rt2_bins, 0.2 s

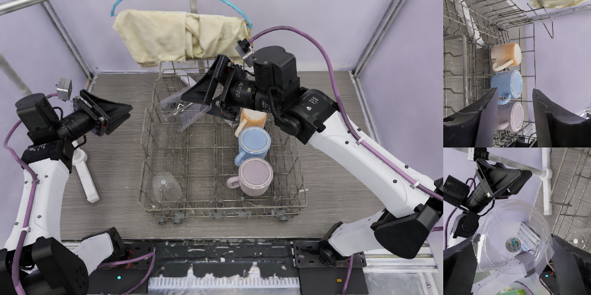R 273 52 394, 48 83 -29, 25 -44 -86, 72. L 327 257 293, 80 -56 -23, -3 -42 91, 37. Camera -111 -6 856, 50 1 -87, -1 -100 -1

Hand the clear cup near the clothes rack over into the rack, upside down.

0 126 143 118 90 103 163 165 112 140 130 179 124 135 146
